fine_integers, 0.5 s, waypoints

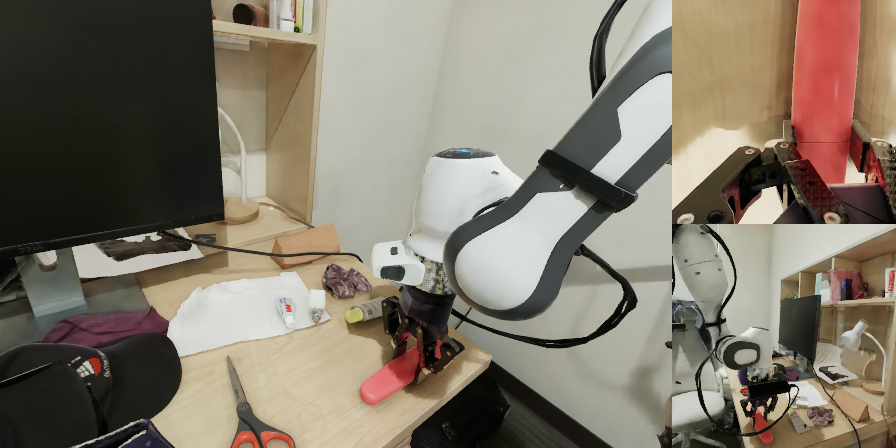R 469 10 14, 0 0 -100, -99 15 0, 42. Camera 314 406 440, 59 -68 -43, -73 -68 9
46940,1023,1386,-20500,23775,41,4163

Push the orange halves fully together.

46855,938,2645,-20397,23861,40,5630
